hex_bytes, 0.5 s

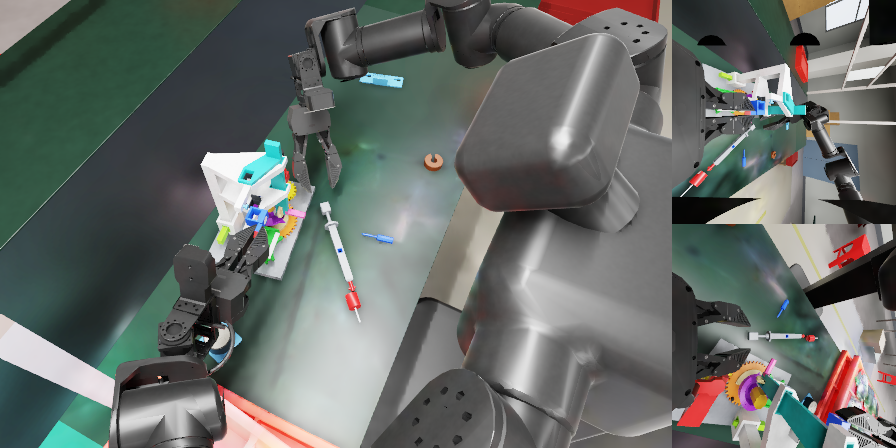R -35 821 604, 15 81 -57, -96 -2 -29, 45. L -138 700 405, 25 36 90, 96 2 -27, 8. Camera 886, 0 85 52, 100 0 0

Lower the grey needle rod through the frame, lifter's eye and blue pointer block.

7E780088280B7EE81393B804806809800800800FFF
